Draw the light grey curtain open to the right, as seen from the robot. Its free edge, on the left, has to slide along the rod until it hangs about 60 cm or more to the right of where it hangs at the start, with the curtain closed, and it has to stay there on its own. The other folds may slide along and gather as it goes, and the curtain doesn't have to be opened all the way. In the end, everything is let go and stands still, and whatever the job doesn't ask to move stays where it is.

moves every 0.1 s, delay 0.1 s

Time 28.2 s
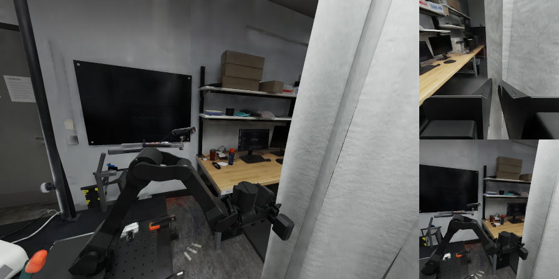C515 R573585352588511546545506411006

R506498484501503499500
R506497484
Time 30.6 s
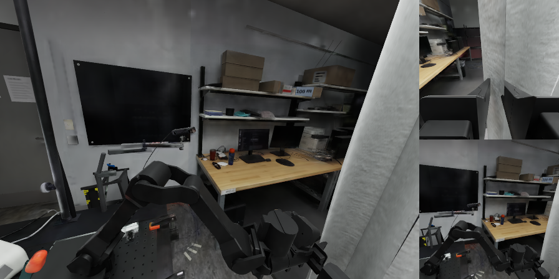C515 R586585319594510532531507405011

R503499490
R504499489501502500500
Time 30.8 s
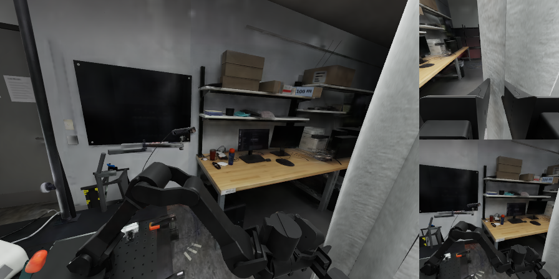C515 R587585317595510531530507405011

R504499489
R504499489500503500500
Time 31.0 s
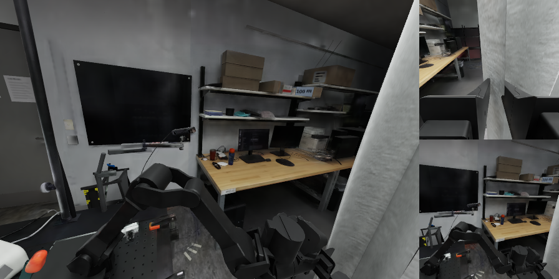C515 R587585315595510530530507405011

R503499490
R503500490
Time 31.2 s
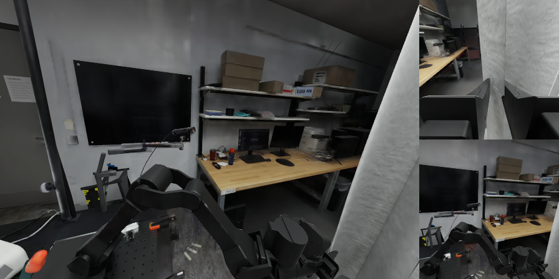C515 R588585314595510529529507404012

R503500491500502500508
R502499492
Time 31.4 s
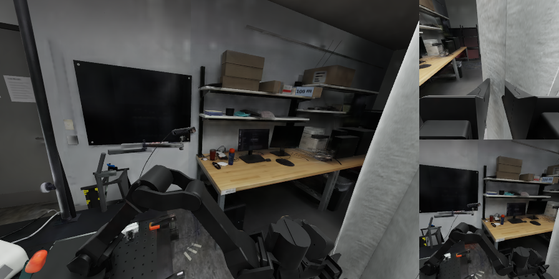C515 R589585312595510529528507404012

R502499493
R502500492
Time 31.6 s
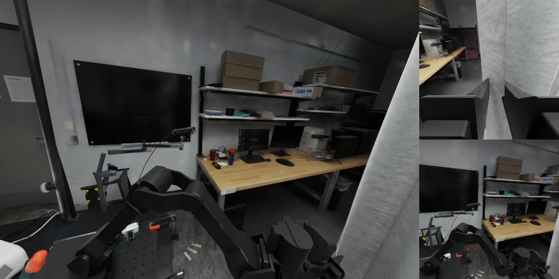C515 R589585312595510528528507404012

R502500493500502500500
R502500492
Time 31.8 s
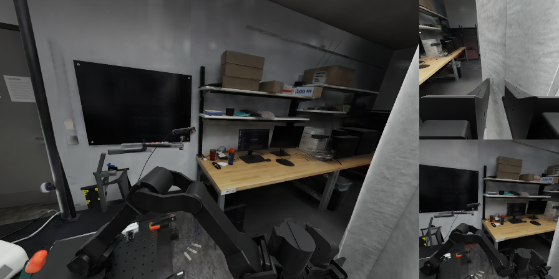C515 R589585310595510528527507404013

R502499493
R502500493500502500500
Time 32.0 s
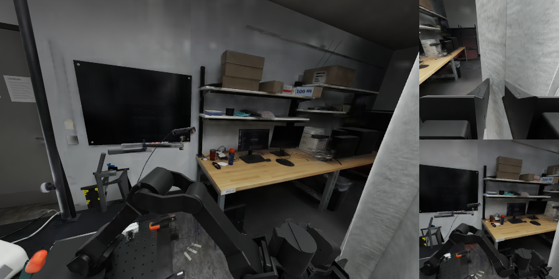C515 R590585310596510527527507404013

R502500493
R502500493
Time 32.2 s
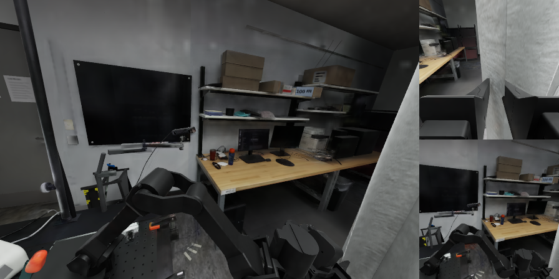C515 R590585309596510527526507404013

R502500493500502500500
R502500493
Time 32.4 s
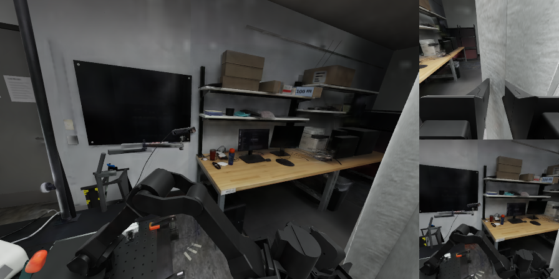C515 R590585308596510527526507404013

R502499493
R501500494
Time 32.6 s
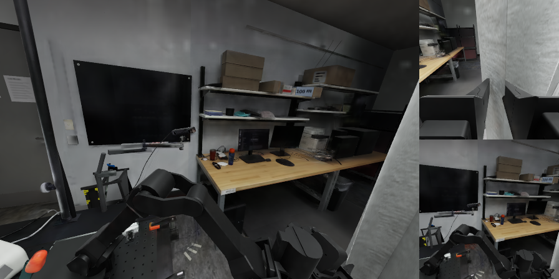C515 R591585307596510526525507404013

R500500495
R500500497
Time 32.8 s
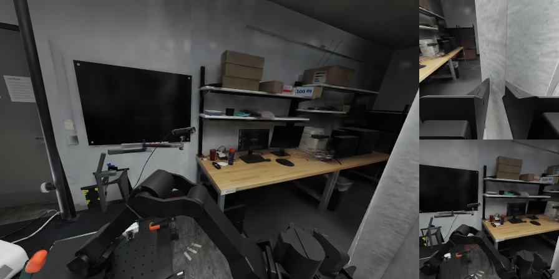C515 R591585306596510526525507403013

R500500497
R500500498
R500500498
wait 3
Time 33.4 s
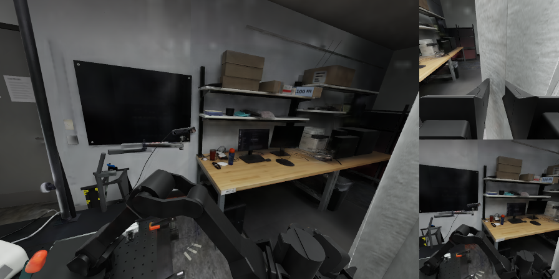C515 R591585306596510525525506403013

hold
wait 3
R500500500500501500532
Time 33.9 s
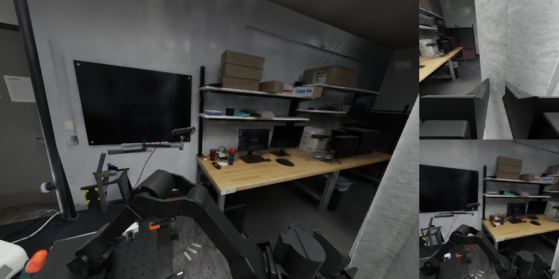C515 R591585306596510525525506403013

R500501500500501500532
R500500500500500500521
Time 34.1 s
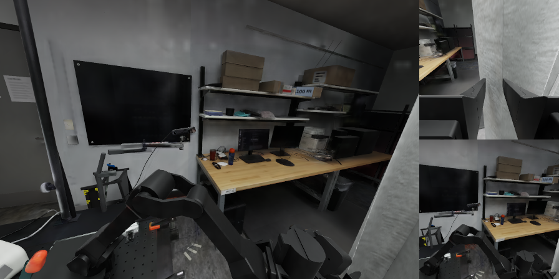C515 R591585304597511523522507403034

R500499503
R500499502
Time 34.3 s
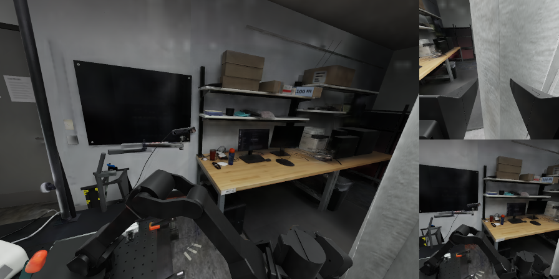C515 R591585304597511523522507403046

hold
hold
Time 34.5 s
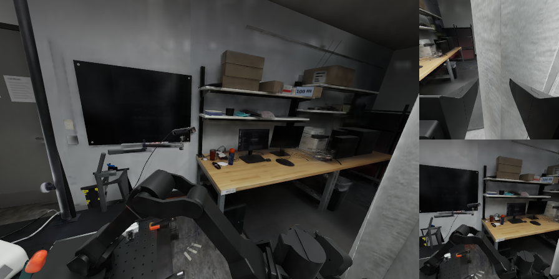C515 R591585305597511523523507403045

hold
R494495498
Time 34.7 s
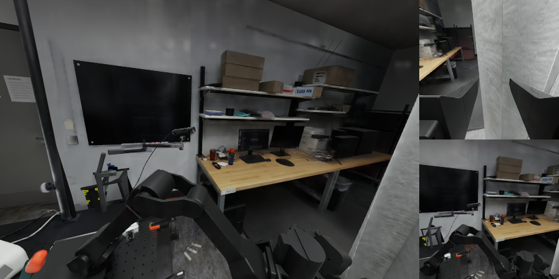C515 R591585305597511524523507403045

R488492497501501500500
R477483493500502500512
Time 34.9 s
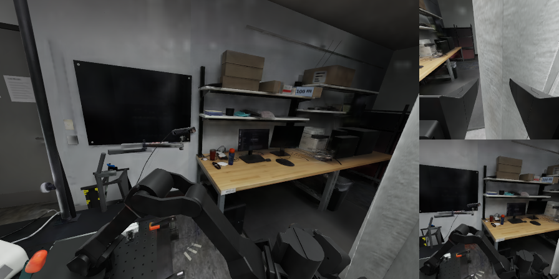C515 R590584305597511523523507403045

R468478490500503500512
R464473489500504500516
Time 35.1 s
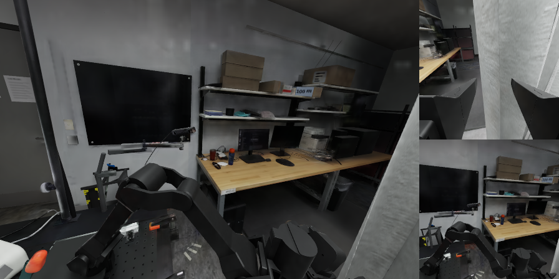C515 R585580303597510522521507403055

R464474489500504500506
R473480492500503500509
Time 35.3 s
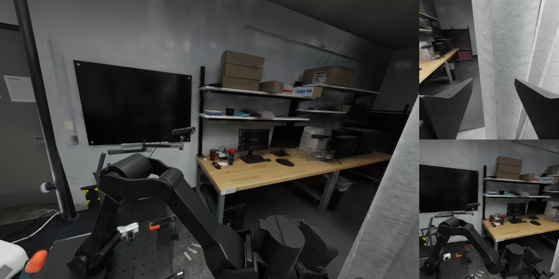C515 R578574301598510519519507402064

R481487494
R491494497
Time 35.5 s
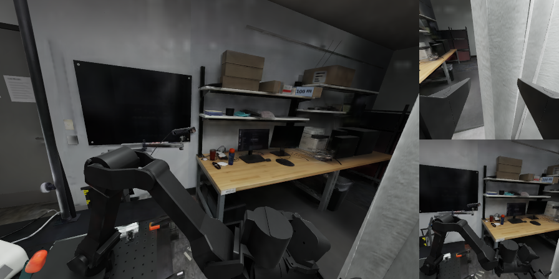C515 R573570299598510517517507402068

R497498499
hold
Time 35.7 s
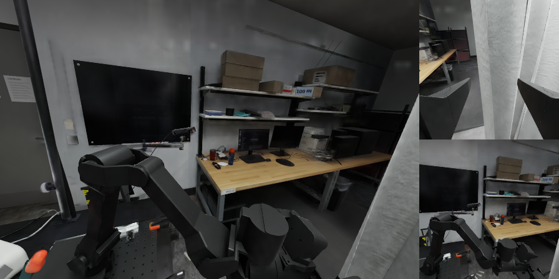C515 R571568299598510517516507402068

hold
hold
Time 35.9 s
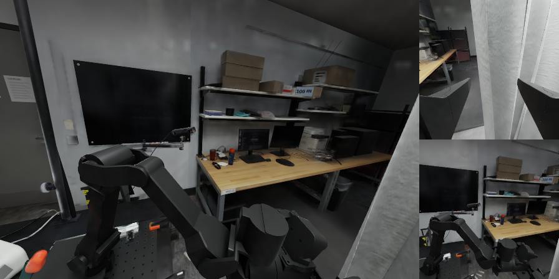C515 R571569299598510517516507402068

hold
hold
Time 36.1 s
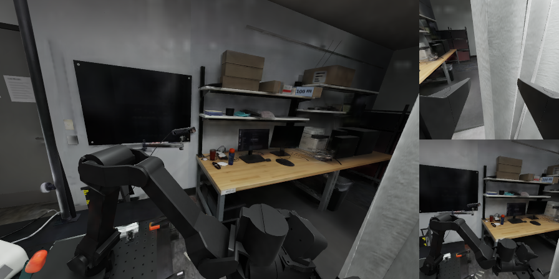C515 R571569299598510517516507402068

hold
hold
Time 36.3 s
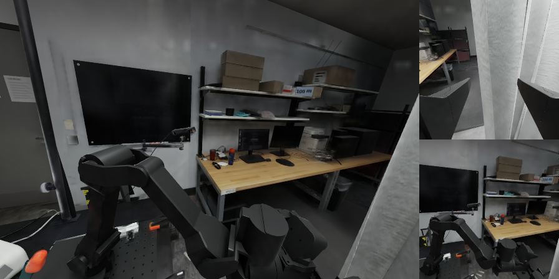C515 R571569299598510517516507402068

hold
hold
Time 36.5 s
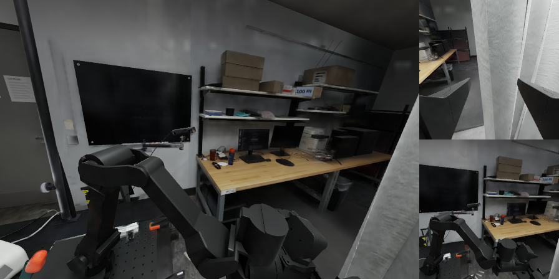C515 R571569299598510517516507402068

hold
hold
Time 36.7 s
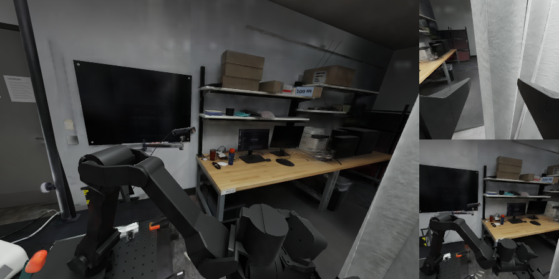C515 R571569299598510517516507402068

hold
